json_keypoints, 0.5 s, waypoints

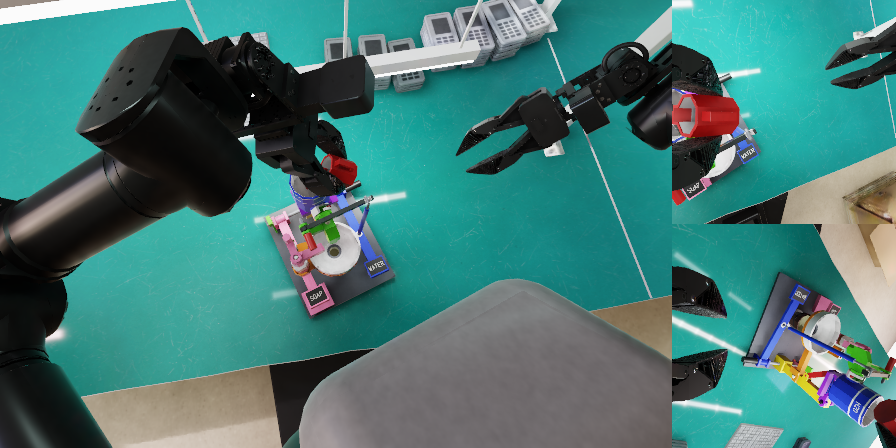R 414 -246 221, -8 73 -68, 83 43 37, 32. L 392 -4 329, -11 -46 -88, -96 27 -2, 38. Camera 168 51 861, 27 -6 -96, -21 -98 0
{"right": {"points": [423.8, -333.9, 302.1, 392.4, -257.0, 211.6, 435.1, -234.8, 230.5]}, "left": {"points": [405.2, 51.5, 435.0, 364.1, 4.0, 328.8, 419.6, -11.7, 330.0]}}

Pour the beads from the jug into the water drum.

{"right": {"points": [424.0, -334.0, 302.1, 392.7, -257.1, 211.7, 435.4, -234.8, 230.6]}, "left": {"points": [416.5, 92.8, 399.8, 383.8, 5.7, 323.5, 403.1, 0.4, 323.9]}}
